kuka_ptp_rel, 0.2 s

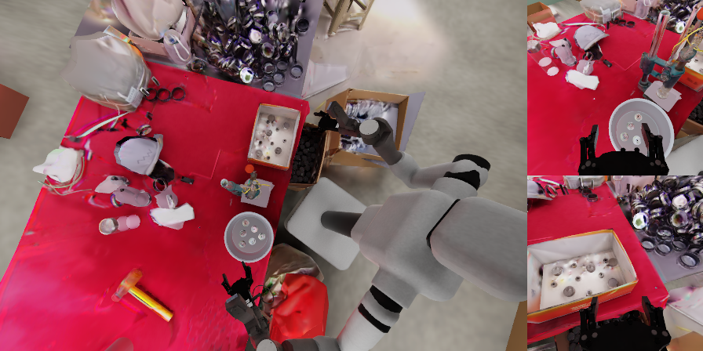R joints -7 12 2 -124 5 61 8, 470 -238 175, 80 12 -59, 13 -99 -1, 70. L joints 29 43 -59 -121 -20 56 -64, 366 444 309, 76 -29 -58, -37 -93 -2, 70. Camera 425 195 1119, 8 -11 -99, -80 -60 0

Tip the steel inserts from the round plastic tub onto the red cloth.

R: PTP_REL {A1 -0.22, A2 -0.04, A3 0.97, A4 -0.38, A5 0.11, A6 0.33, A7 -0.03}
L: PTP_REL {A1 0.08, A2 0.08, A3 1.07, A4 0.39, A5 0.22, A6 -1.34, A7 0.19}
L: GRIP(59.0)
